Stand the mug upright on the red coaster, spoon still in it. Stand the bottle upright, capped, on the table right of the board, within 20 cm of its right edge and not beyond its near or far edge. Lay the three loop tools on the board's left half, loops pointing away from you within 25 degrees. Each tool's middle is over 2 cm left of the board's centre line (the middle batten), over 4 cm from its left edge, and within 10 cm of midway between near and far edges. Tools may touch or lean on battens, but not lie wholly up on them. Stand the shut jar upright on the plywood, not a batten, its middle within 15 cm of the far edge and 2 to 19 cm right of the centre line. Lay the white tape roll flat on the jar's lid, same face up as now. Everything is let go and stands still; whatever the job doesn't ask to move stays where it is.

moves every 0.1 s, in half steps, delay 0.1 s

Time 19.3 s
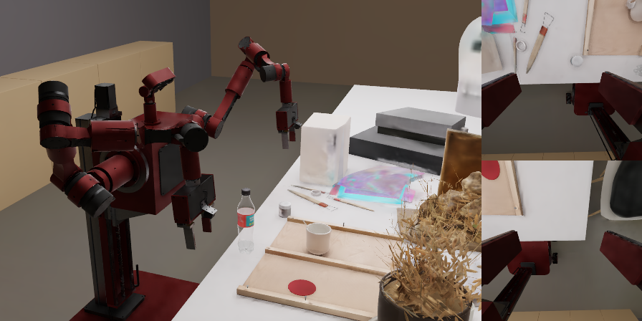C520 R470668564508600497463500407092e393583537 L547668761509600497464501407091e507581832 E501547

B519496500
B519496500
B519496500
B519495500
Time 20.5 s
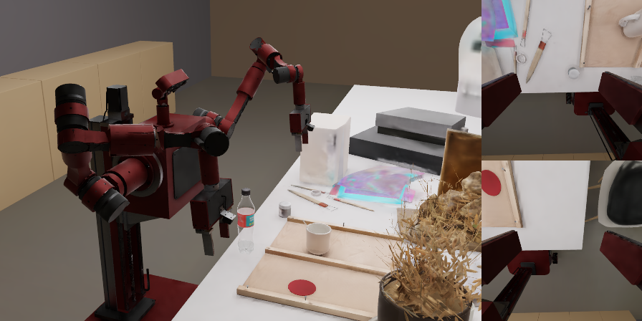C520 R482668556508600497463500407092e405583529 L559668754509600497464501407091e520581824 E501547

B519495500
B519496500
B518496500
B518496500
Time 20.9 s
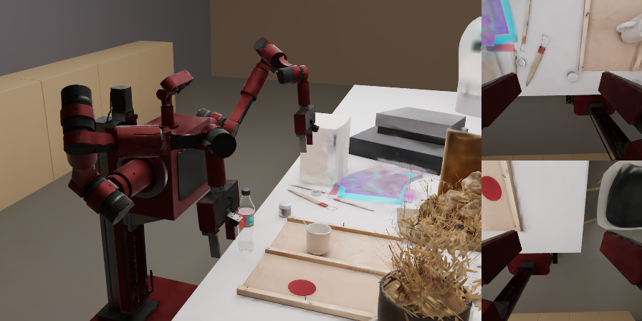C520 R486668554508600497463500407092e409583526 L563668751509600497464501407091e524581822 E501547

B518496500
B519495500
B519495500
B519495500
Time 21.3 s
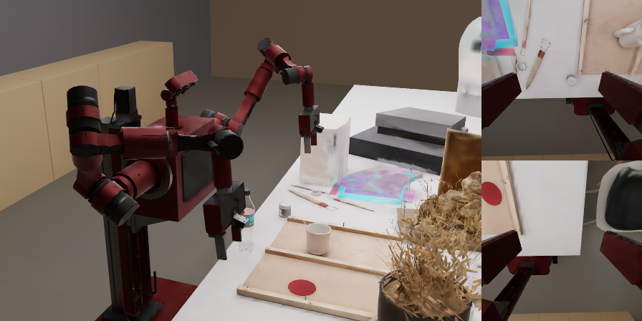C520 R490668551508600497463500407092e413583523 L567668748509600497464501407091e528581819 E501547

B519496500
B518496500
B518496500
B518496500
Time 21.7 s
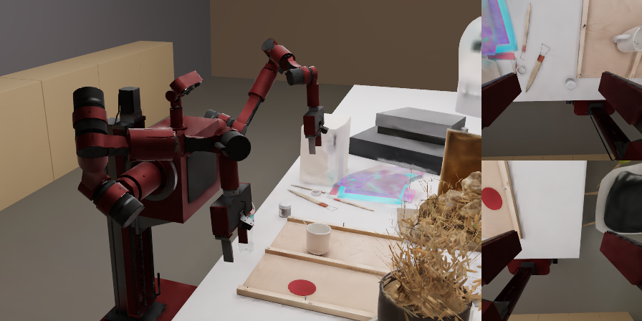C520 R494668548508600497463500407092e417583521 L571668746509600497464501407091e532581816 E501547

B519495500
B519495500
B519495500
B519496500
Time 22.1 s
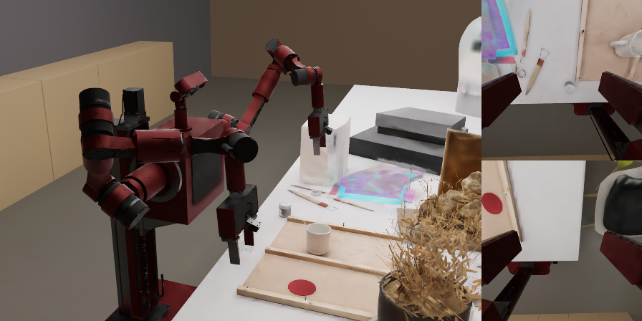C520 R498668546508600497463500407092e421583518 L575668743509600497464501407091e536581814 E501547

B519496500
B514497500
B509498500
hold
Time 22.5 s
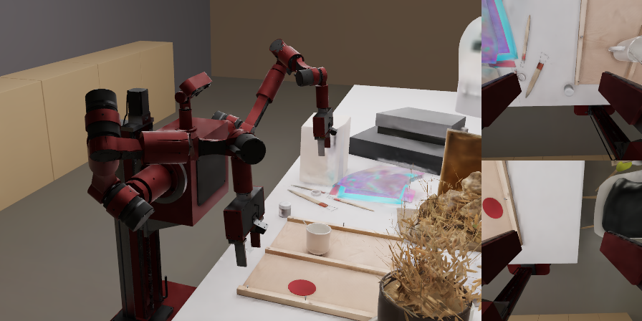C520 R502668543508600497463500407092e425583516 L579668740509600497464501407091e539581812 E501547

hold
hold
hold
R507502512500498500460
R513506525500498500460
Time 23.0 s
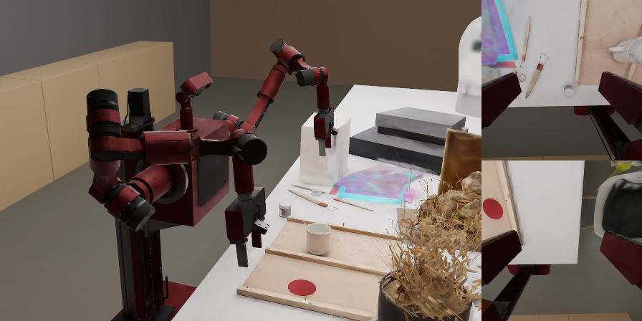C520 R503669543508600497463500407080e427583516 L580668740509600497464501407091e540581811 E501547

R527514554500498500469
R537522578499496498482
R547528598499492498493
R552530611499492498500
